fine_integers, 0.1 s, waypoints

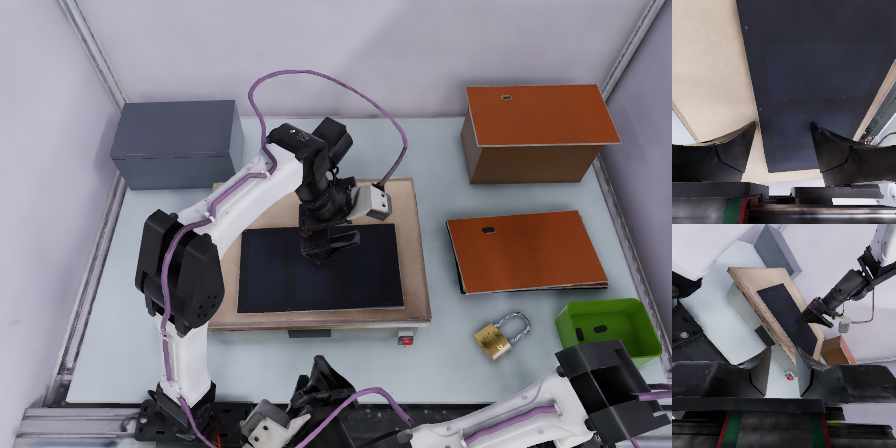R 39 92 208, 85 51 -16, 46 -54 71, 37. L 305 88 142, -4 -32 -95, -100 -6 7, 85. Camera -169 34 937, 54 3 -84, 4 -100 -2
3875,9218,20826,17840,14068,19188,3737,30487,8827,14165,20930,-19480,2739,8522

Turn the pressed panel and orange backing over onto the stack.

3873,9224,20824,17983,14089,19157,3805,25533,8612,14751,20646,-18920,1691,8577
